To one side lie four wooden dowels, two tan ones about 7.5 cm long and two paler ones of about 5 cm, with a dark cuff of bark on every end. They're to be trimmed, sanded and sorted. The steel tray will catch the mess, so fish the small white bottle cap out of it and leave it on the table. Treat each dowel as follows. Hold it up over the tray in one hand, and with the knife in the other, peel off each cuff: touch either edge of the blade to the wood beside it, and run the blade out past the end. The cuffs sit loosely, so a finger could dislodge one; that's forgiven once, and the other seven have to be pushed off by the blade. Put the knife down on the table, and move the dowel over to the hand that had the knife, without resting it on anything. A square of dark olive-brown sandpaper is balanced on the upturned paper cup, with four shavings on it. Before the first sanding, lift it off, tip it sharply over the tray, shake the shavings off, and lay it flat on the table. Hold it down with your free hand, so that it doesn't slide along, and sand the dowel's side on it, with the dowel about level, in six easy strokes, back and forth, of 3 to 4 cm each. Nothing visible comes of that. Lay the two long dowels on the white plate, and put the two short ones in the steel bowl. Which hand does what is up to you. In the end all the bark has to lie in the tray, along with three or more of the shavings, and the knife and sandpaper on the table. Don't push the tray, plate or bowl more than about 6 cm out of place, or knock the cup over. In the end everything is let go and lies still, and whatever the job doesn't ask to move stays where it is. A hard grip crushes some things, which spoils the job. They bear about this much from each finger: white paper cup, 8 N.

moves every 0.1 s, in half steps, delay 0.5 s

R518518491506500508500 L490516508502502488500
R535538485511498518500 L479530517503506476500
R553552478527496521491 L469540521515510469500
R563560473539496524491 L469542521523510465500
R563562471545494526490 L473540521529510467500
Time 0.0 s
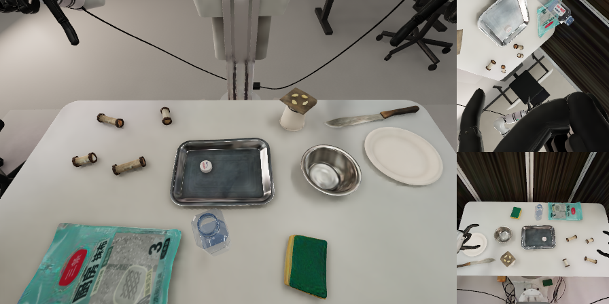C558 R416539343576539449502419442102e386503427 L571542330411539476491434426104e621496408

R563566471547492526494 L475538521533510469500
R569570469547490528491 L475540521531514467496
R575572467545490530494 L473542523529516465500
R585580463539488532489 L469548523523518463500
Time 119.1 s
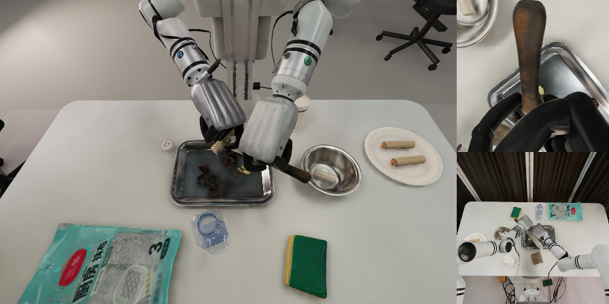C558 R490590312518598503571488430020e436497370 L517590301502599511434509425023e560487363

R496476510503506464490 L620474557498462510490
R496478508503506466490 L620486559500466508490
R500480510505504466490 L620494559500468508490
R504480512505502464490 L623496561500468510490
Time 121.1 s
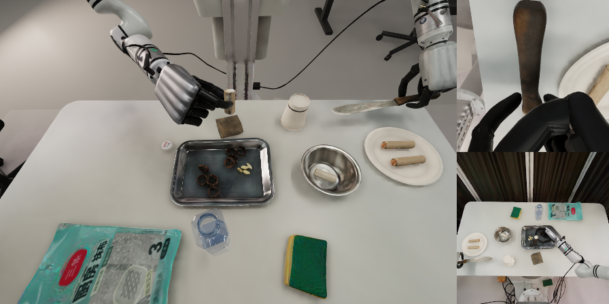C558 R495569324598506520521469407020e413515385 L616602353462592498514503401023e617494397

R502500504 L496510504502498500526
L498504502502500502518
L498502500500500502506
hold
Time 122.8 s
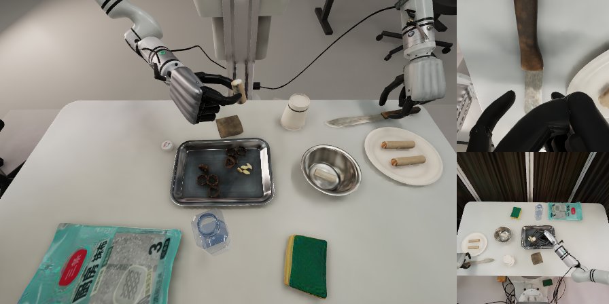C558 R500567328597478514511484402020e414519387 L605607352445584498513506401037e616499397

L381460467494516538500
L379460467494514540500
L378458465494514540500
L377458467494516540500
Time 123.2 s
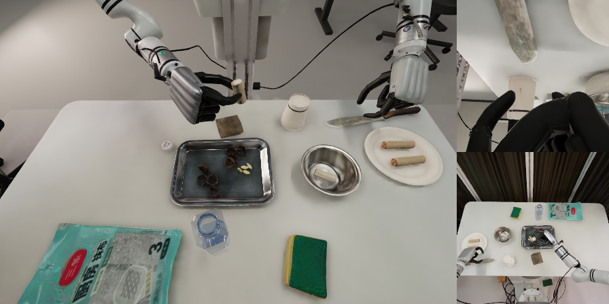C558 R500567328597478514511484402020e414519387 L581598344423563500503504400038e615497395

L377458467492516540505
L377458469492514540505
L385462473494514538505
L391464474493514536500
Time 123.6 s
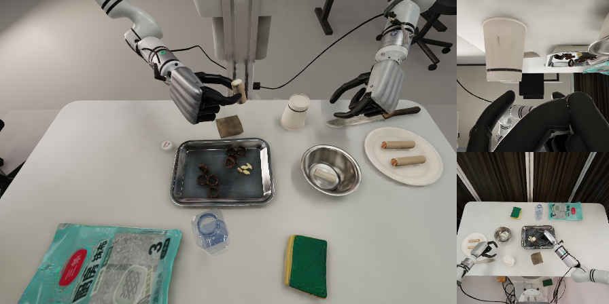C558 R500567328597478514511484402020e414519387 L557590338408538506493499400038e611502390

L407470478495512530500
L417474483495510526500
L435480487495508520500e462540496
L446482490497506516500
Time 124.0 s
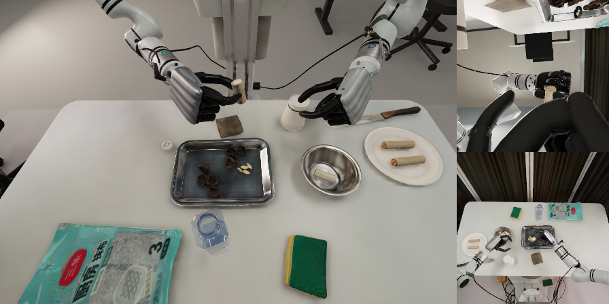C558 R500567328597478514511484402020e414519387 L534581330401510514485492401039e604511385

L470492495498502508500
L486498501
hold
hold
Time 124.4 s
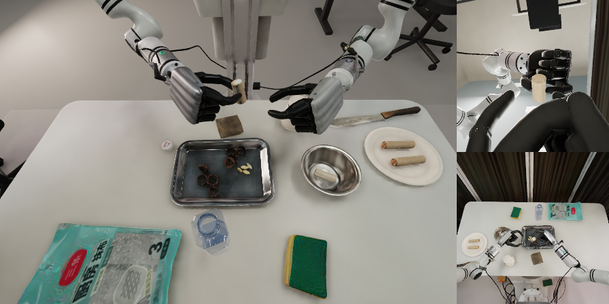C558 R500567328597478514511484402020e414519387 L517575326403490521481485403039e594520381

hold
L486496503498502502500
L472492507498502504500
L460490510
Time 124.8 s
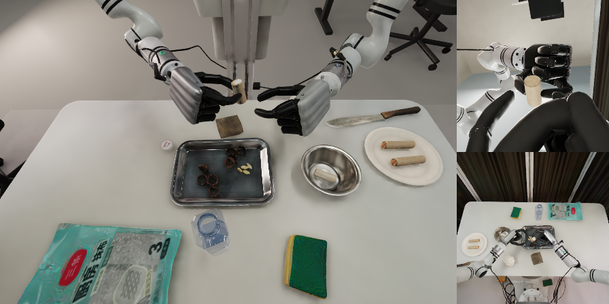C558 R500567328597478514511484402020e414519387 L511574325404485522480483403040e590524381

L460490510
L468494507
L474496507
L486498503500500502460
L494500502500502502460
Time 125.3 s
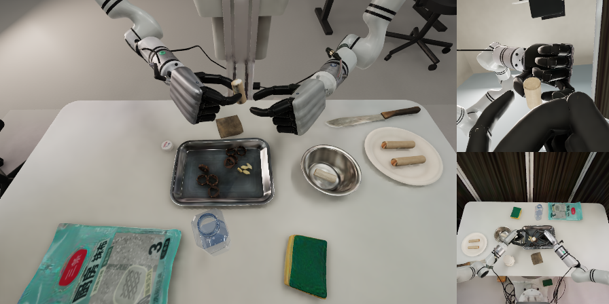C558 R500567328597478514511484402020e414519387 L508573326404484523480482404040e589524381

L500500500500500500484
L500500500500500500484
L500500500500500500484
R500500500500500500526
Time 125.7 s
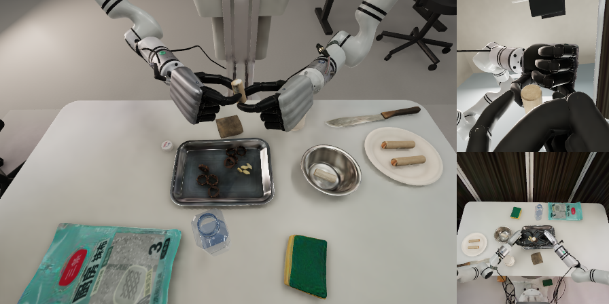C558 R500567328597478514511484402020e414519387 L502572327404484523480482404030e588525380

R500500500500500500526
R500500500500500500516
R500500500500500500506
hold
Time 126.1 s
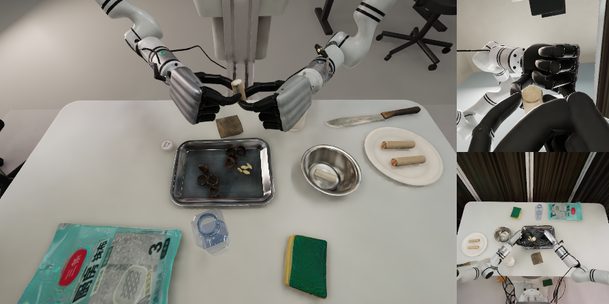C558 R499567328597478514511484402020e414519387 L502572327404483523480481404021e587525380

hold
hold
R478506497500500500508 L514506499498504496490
R454510494500498500508 L526514499494506492490
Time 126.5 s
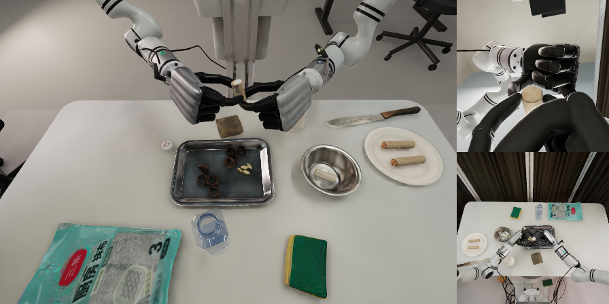C558 R499567328597478514511484402034e414519387 L502572327404483523480481404021e587525380

R446522500493494522511 L524528505485512483490
R454528510486488541509 L515538517479516477490
R469528515484484547510 L507542524477516471490
R479528517482484549508 L505542526477512469490
R483526519484482547509 L505540524479512471490
R479526519486482549507 L505542526479512471490
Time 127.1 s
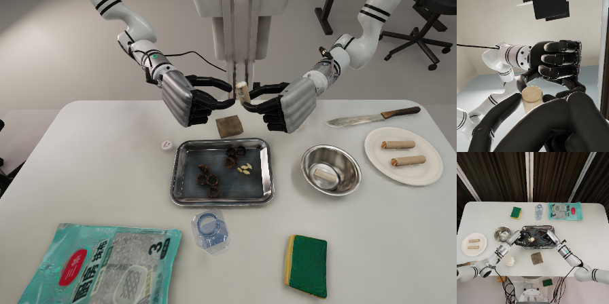C558 R494569327597481515512484402040e412518387 L505574327404488527476479405021e587525380

R479528519484480549509 L501544524479514469490
R481528519484480547508 L499540524483516469490
R479532521484480547510 L497538524483518469490
R481530523486478545508 L495536522483520471490
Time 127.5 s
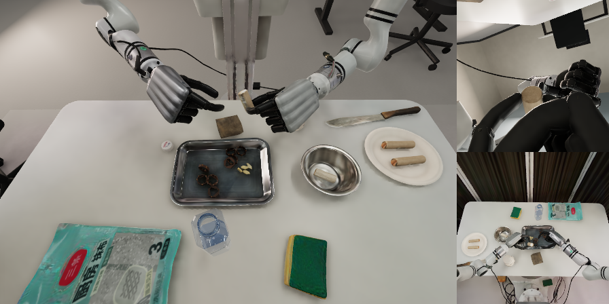C558 R487576331594521527531479407049e408507386 L507584332408516537460470413021e587524380

R479534525486476545510 L493536522483522471490
R481534525484476545508 L491534522483524471490
R481538529484474543511 L487532523485524473490
R483538531484474541509 L485530523485526473490
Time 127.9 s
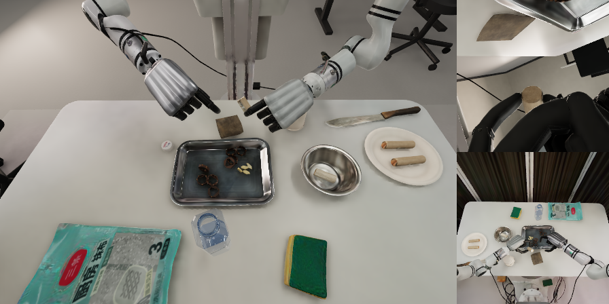C558 R483582335578552534549482415054e408498383 L507591336418539541446468422021e587522378

R483542537482472539512 L485530523485528475490
R486546541479470535510 L485528521483528475490
R488550545477468531513 L485530519483528475490
R490554548475468529510 L483528523485530477490
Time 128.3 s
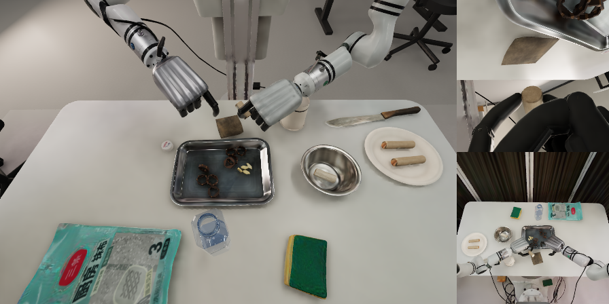C558 R479589340550578537568492427062e411493380 L506599341435561546429472436021e585519375

R494556548475472523512 L485532519485528481490
R496558546475476515509 L485536517487526483490
R507548528484486505506 L488534510492518488490
R517538515496494494500 L490526506496510496490
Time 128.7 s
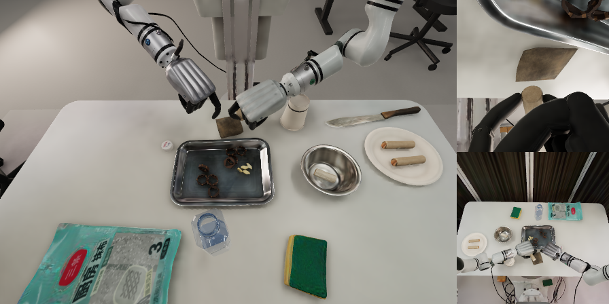C558 R474599347517594530583503445072e415494378 L503605345457576548414480454021e579515371

R512516502498498494500 L494514504
R502506504 L496506504
L498502502
hold
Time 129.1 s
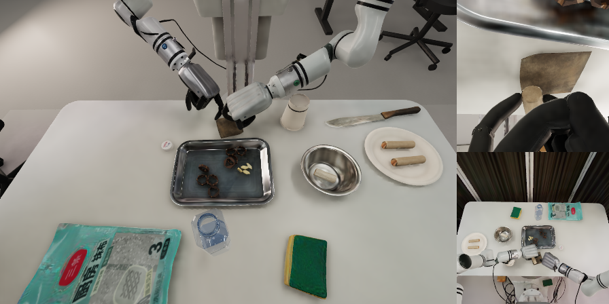C558 R473610356497599514592508461083e417505378 L500611348476585546405489472021e573514369

hold
R500504500 L500504502
R500506500 L500506502
R500506502 L500506502
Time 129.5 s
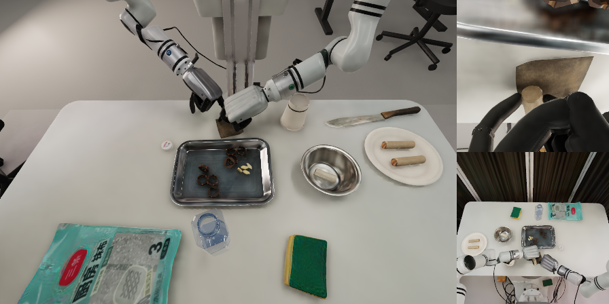C558 R475613357500599512593505462083e418511380 L499614348478586546404489475021e570516369

R500506502 L500506502
L500506502
L500504502
L500504502
L500504502
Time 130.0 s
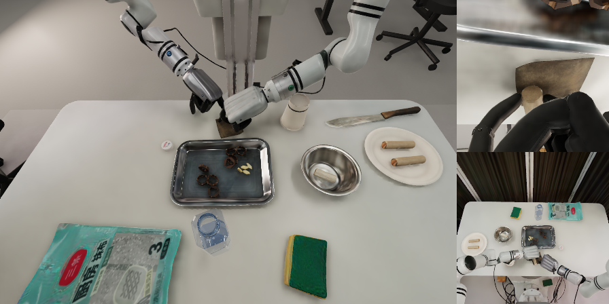C558 R475614357500599512593505462083e418511380 L499614348478586546404489475021e570517369

L500504502
L500504502
L500504502
L500504502
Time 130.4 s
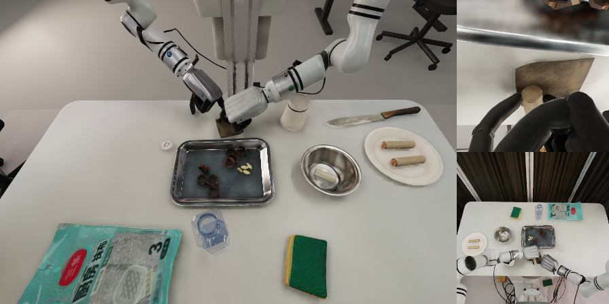C558 R475614357500599512593505462083e418512380 L499614348478586546404489475021e570517370

L500504502
L500504502
L500504502
L500504502
L500504502
L502502498
L504500496
L507500484502496498490
L513502471502492498490
L517502463500490498490
L517502467500490500490
L515502469500490500490
L517502467500490498490
L507502486500496498490
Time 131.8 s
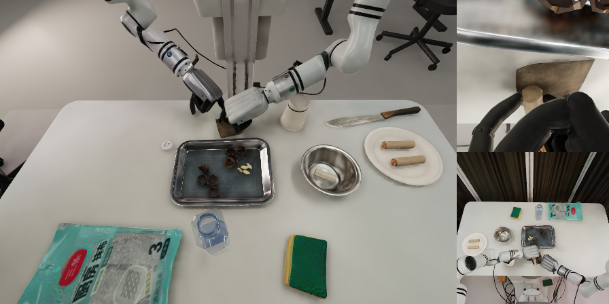C558 R475614357500599512593505462083e418512380 L500614347477585547404489473021e570517370

L498502508500504500490
L491502522502508500490
L489502528502508500490
L485502535502510500490
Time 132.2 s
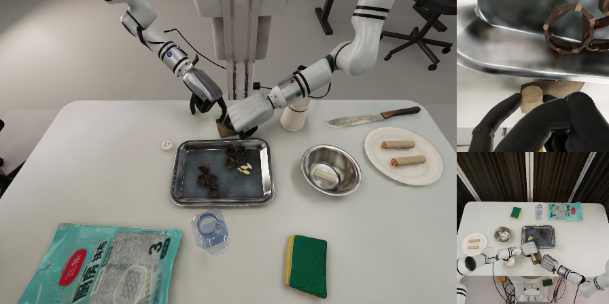C558 R475614357500599512593504462083e418512380 L502614341474585546406489467021e570518370

L486502539504510500490
L487502533502510500490
L489502526500508500490
L496500506500502500490
